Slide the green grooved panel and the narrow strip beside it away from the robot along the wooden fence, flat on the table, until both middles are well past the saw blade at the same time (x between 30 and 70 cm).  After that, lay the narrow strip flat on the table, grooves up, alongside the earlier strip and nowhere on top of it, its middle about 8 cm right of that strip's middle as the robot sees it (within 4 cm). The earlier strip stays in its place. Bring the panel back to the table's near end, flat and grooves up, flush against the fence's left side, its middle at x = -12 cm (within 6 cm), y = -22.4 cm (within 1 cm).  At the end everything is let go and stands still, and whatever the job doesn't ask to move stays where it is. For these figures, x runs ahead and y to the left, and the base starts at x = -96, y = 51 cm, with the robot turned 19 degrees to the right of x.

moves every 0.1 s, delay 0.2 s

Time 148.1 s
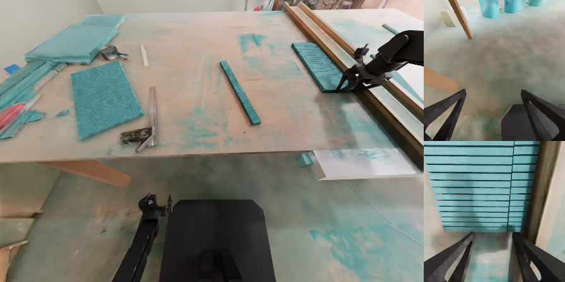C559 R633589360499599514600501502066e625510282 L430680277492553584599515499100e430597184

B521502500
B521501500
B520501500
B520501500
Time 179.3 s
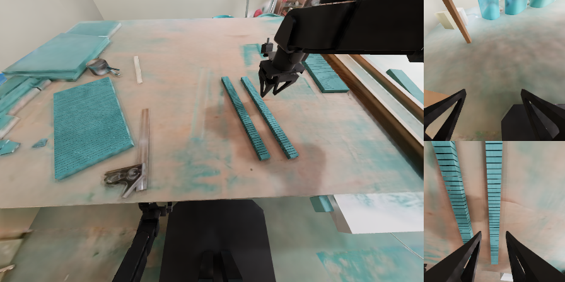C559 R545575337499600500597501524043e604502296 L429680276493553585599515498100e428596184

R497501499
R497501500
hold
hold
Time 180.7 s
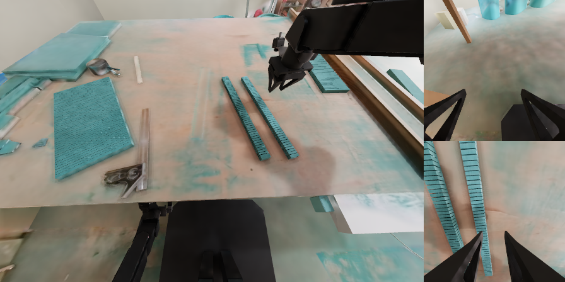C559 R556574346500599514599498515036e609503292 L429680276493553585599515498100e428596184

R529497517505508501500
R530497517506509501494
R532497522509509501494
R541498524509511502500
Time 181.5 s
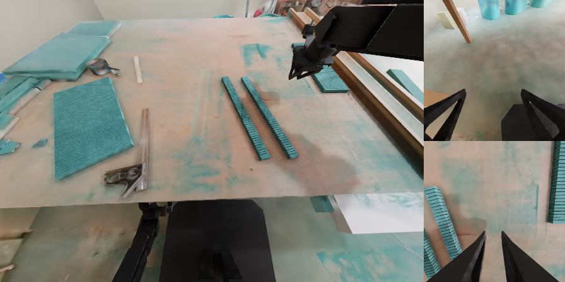C559 R574573361502594534600498498025e617507287 L429680276493553585599515498100e428596184

R533501514505510502500
R534499515506509500495
R536496521509509500495
R543499522509511500500
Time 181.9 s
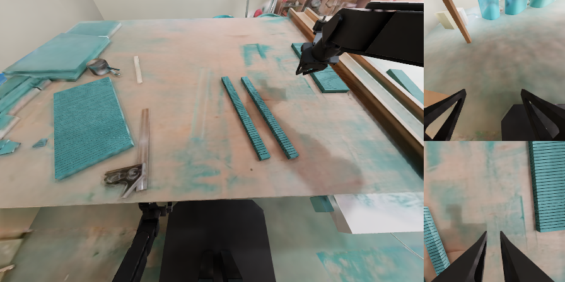C559 R583573368506590543599498489020e618510285 L429680276493553585599515498100e428596184

R536500514506509500500
R536500514505509499494
R538499519508510498494
R543501522509511498500e502515499
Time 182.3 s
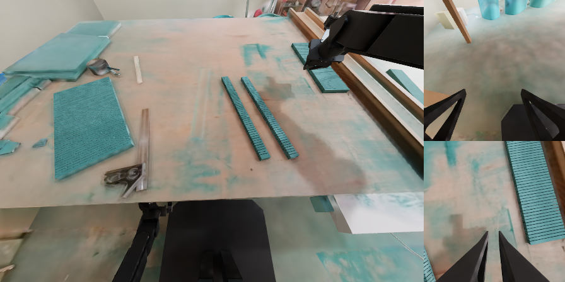C559 R593573375511586551598499481015e619513285 L429680276493553585599515498100e428596184

R531502514505508500500e503513498
R529503514505508500500
R532500520508508498500
R536501523509510498500
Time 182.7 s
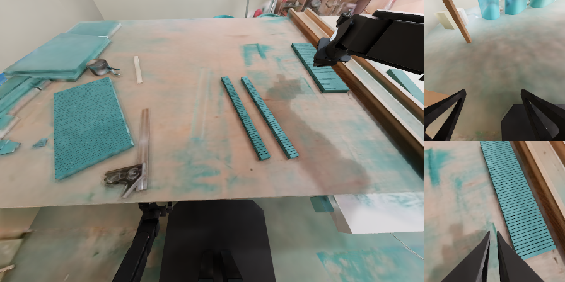C559 R605573382519580557596499471012e619516285 L429680276493553585599515498100e428596184

R527503514505508499500
R524503512504506499495
R523500514505506498495
R524502513505507499500
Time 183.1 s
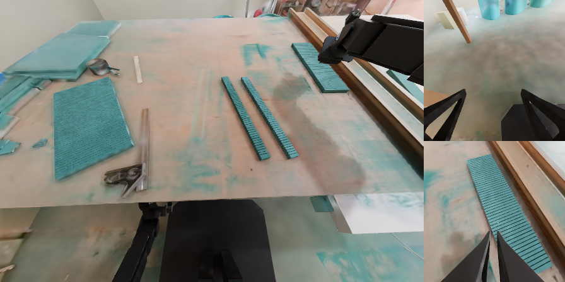C559 R615574388525574563593499464008e617519287 L429680276493553585599515498100e428596184

R520502511504505499500
R518502508503505500500
R516501506503505499500
R513501505502504500496
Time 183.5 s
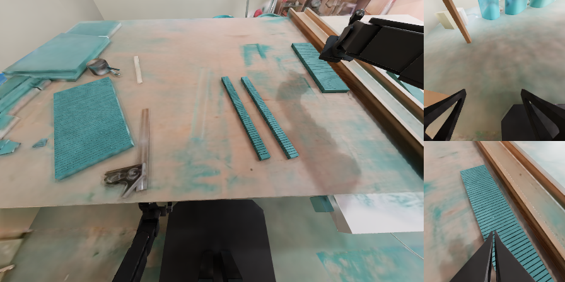C559 R621574393531569565591499458003e615520289 L429680276493553585599515498100e428596184

R511502504502503500500
R511500505502503500500e498508501
R511501504502503500500
R510503504502503501500
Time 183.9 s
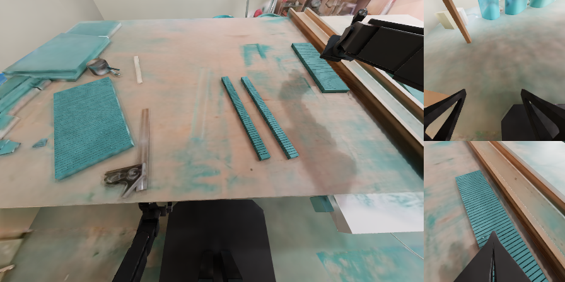C559 R625574395534567566590498456000e614521290 L429680276493553585599515498100e428596184

R508502502
R507501500
R505500500
R504500500
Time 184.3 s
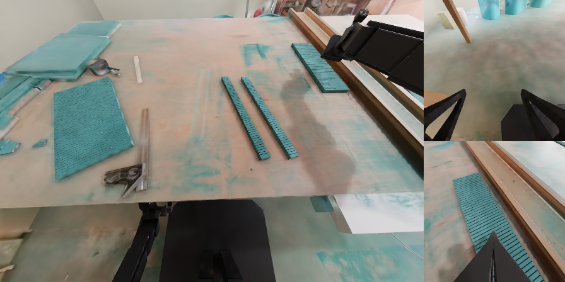C559 R626575396535566567589499455000e613523291 L429680276493553585599515498100e428596184

R504500500
R503500500
R503501499
R502501499
hold
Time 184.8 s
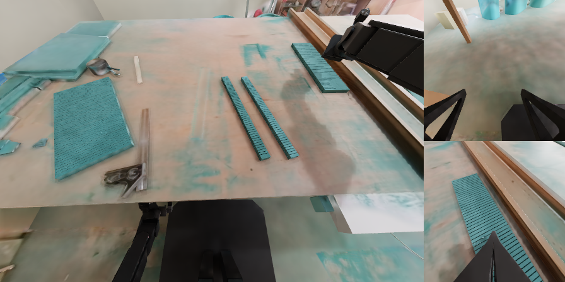C559 R627575396535566567589500454000e613523291 L429680276493553585599515498100e428596184

hold
hold
R500503500
R499509501
R496520501
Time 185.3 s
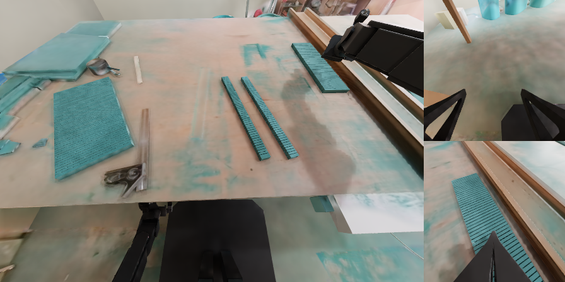C559 R627575396535566567589500454000e613524291 L429680276493553585599515498100e428596184

R492528502
R492530500
R495528498
R500523490
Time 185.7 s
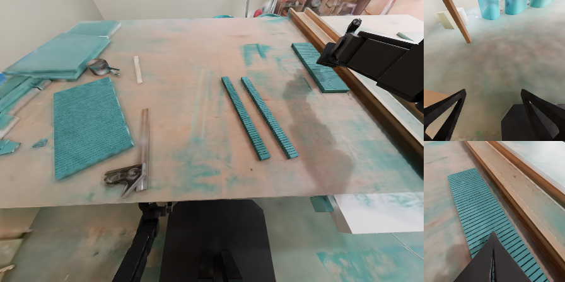C559 R625583397535565567589499454000e612527292 L429680276493553585599515498100e428596184

R501520480
R498519465
R499520456496498502500
R500519465495498502500e524510474
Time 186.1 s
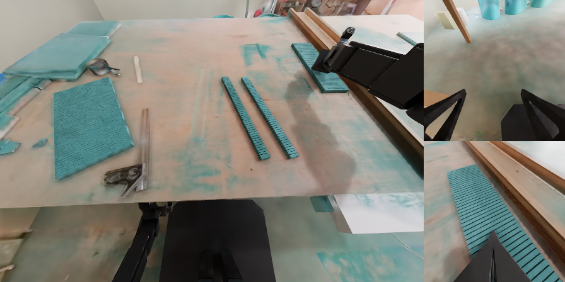C559 R624585394536562569588501453000e614531289 L429680276493553585599515498100e428596184

R500520465495498501500e521510475
R499519459495498501500
R500519456494497501500
R501518455494497501500
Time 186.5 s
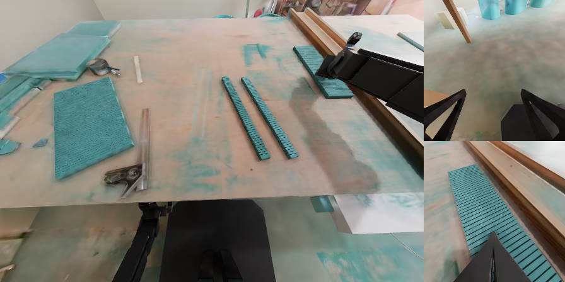C559 R624585383534562570589502455000e622532280 L429680276493553585599515498100e428596184

R499519455494497501500
R500518456494497501500
R500518455494497501500
R499517452494497501500
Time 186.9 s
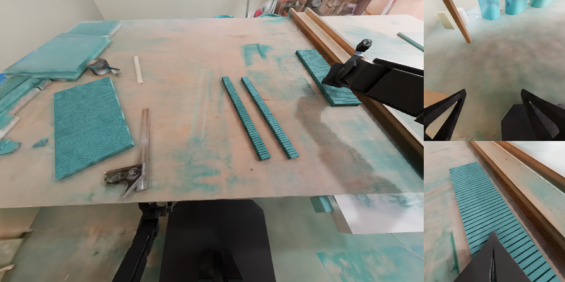C559 R625585370532563571591502458000e630531269 L429680276493553585599515498100e428596184

R499517454493497501500
R499516453493497501500
R497515452494497501500e514498468
R498515454494498501500e513498469
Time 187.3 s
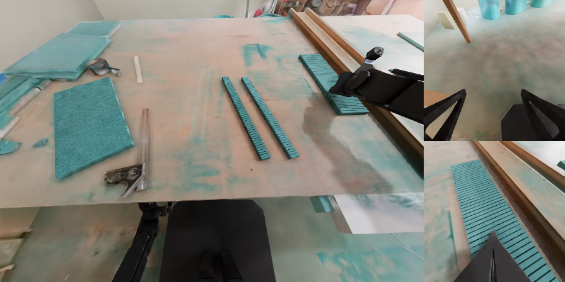C559 R625585358530564571592501460000e636529259 L429680276493553585599515498100e428596184

R499515454494498501500
R497514453494497502500
R498513454494497501500
R499514455493498501500
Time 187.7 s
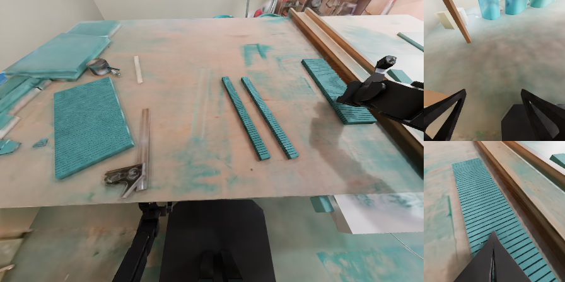C559 R624585344527564571593502463000e639526248 L429680276493553585599515498100e428596184

R498515455494498501500
R499514456494497501500
R499511455493497501500
R498505453493498501500
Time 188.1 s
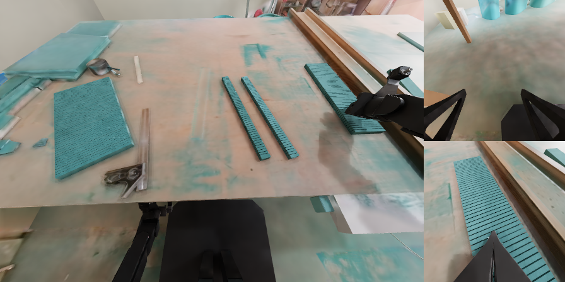C559 R624585332525565572594502466000e642520239 L429680276493553585599515498100e428596184

R497506463494499501500
R496490473495499500500
R494475480497499500500
R492465494
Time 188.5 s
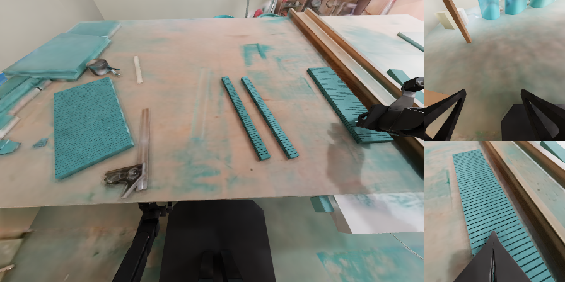C559 R624585320524570568594500466000e643514231 L429680276493553585599515498100e428596184

R494462511
R494473530504501500500
R491487539504501501500
R490497541502501502500
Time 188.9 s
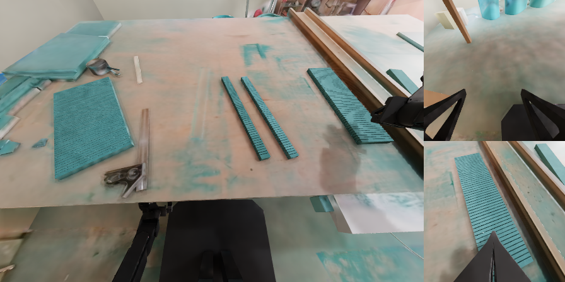C559 R624574321526570566594498465000e643513230 L429680276493553585599515498100e428596184

R496494540502503501500
R500492541502503500500e493524530
R498495543502502500500e491523532
R499502527501502502500
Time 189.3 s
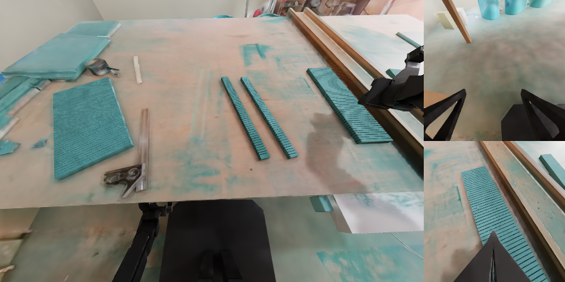C559 R622572337527569567593498464000e641521241 L429680276493553585599515498100e428596184

R501504525499502500500
R501498529500503499500
R498498534
R495503528500501500500
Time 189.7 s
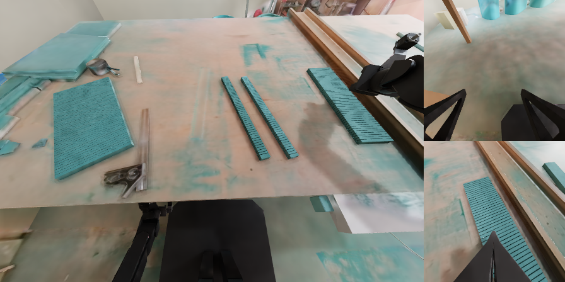C559 R622571349529568567592500460000e639527251 L429680276493553585599515498100e428596184

R502503516
R503502513
R501501514
R500501516
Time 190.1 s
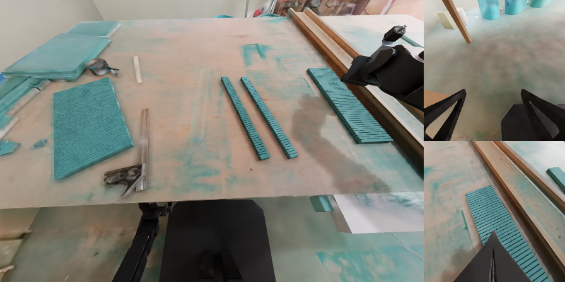C559 R622573357530568567591500459000e636529259 L429680276493553585599515498100e428596184

R498502514500501500500
R500502511
R500502511
R500501511
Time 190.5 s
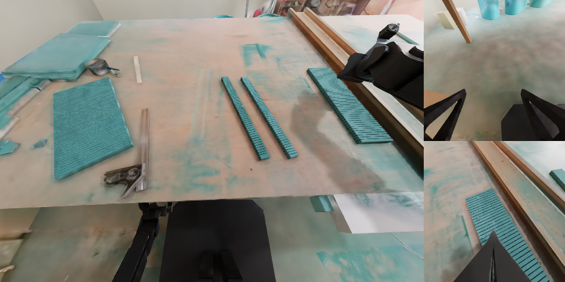C559 R622573362530568567591500458000e634530262 L429680276493553585599515498100e428596184

R500502509
R499502508e496506505
R499502507e497506504
R499504505
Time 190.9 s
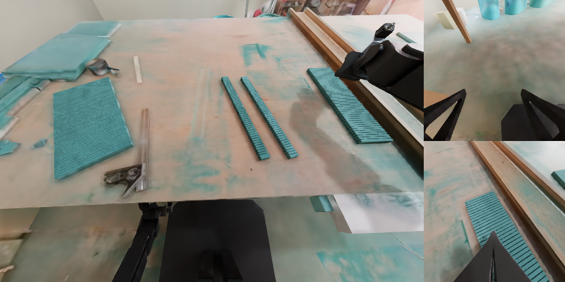C559 R622574366532567567591499458000e633531265 L429680276493553585599515498100e428596184

R500505503
R500503502
R499503502
R499503503
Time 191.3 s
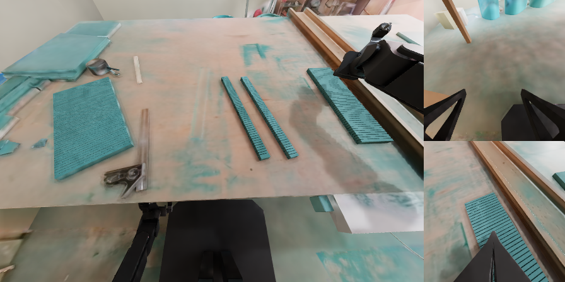C559 R623575367531568567591499458000e632532266 L429680276493553585599515498100e428596184

R499504503
R500500500
R500500500
hold
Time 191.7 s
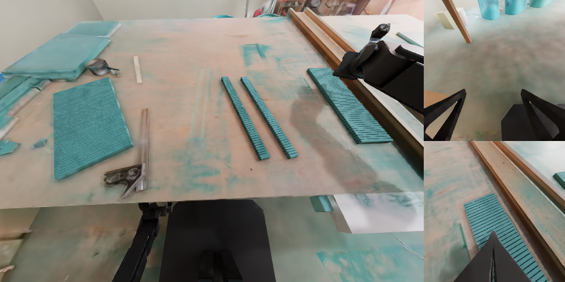C559 R623575368531568567591499458000e632532266 L429680276493553585599515498100e428596184

hold
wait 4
R501503499
R502509500
R504521499
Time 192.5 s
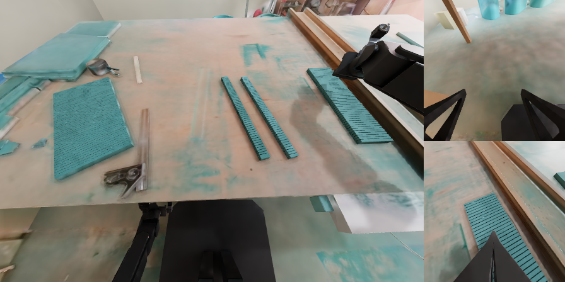C559 R623575368531567567591499458000e632533266 L429680276493553585599515498100e428596184

R504531497
R501533494
R498531494
R497524486
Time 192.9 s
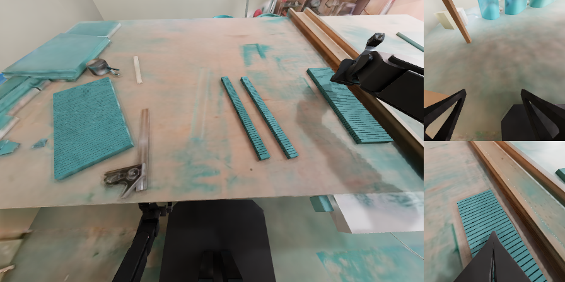C559 R626583367532567567591499458000e632536265 L429680276493553585599515498100e428596184

R499521477
R497519464497497500500
R498519453495496500500
R499520460494497500500
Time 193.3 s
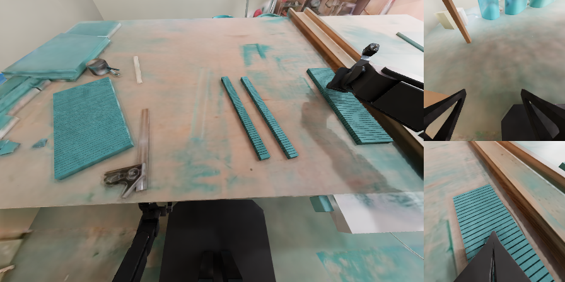C559 R625585363531563571591502459000e633538261 L428680276493553585599515498100e428596184

R498519460493498501500e510499474
R498518456493498501500e511496471
R497518458494497500500
R498517457493497500500
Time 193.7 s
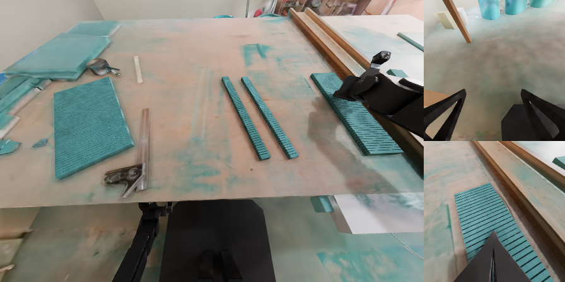C559 R625585351529564572592502461000e637535251 L429680276493553585599515498100e428596184

R498516455493497501500
R497516458493497500500
R498516458494498500500
R497515456494498501500
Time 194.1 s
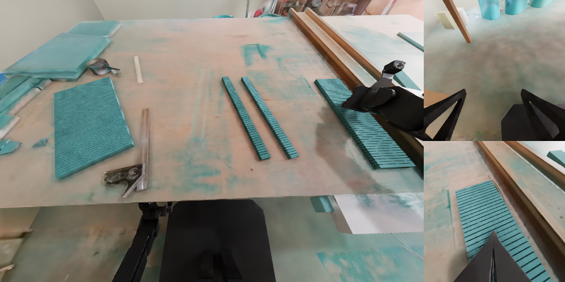C559 R626585338527565571593501464000e641530241 L429680276493553585599515498100e428596184

R496515458493497500500
R497515457493497500500
R496513455494497501500
R496513457492497501500
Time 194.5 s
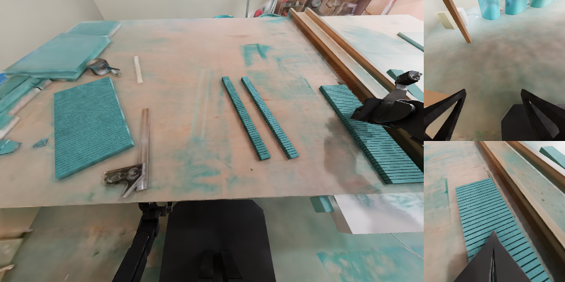C559 R626585328526564572594502465000e643521233 L429680276493553585599515498100e428596184

R497513457492497500500
R496512457495497500500
R496513458493498500500
R498513457492498500500
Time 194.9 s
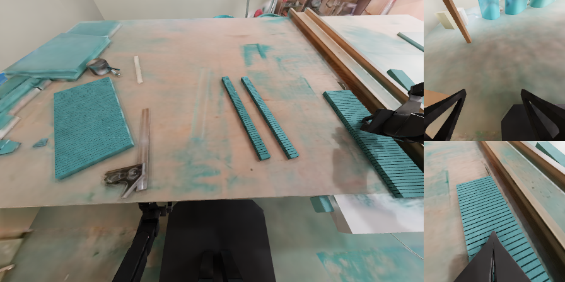C559 R626585316523565572595502468000e643511227 L429680276493553585599515498100e428596184

R497512456494497501500
R498513456492498501500
R499512456492499500500
R498508455494498501500
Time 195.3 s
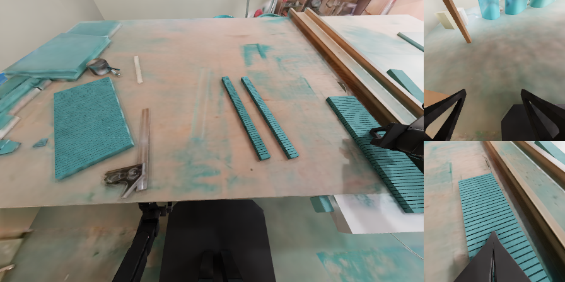C559 R626585304522567571595501470000e641499224 L429680276493553585599515498100e428596184

R496509459493499501500e492472502
R498498466493500500500e490470500
R494486476495499501500
R487475482494497501500
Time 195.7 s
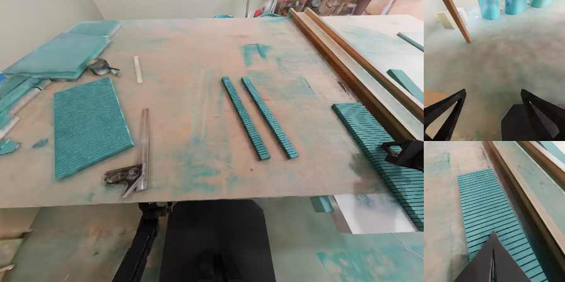C559 R626585293521569570596500471000e638488223 L429680276493553585599515498100e428596184

R484469492493495500500
R474475505494493502500
R472482508494493502500
R475491506494493502500
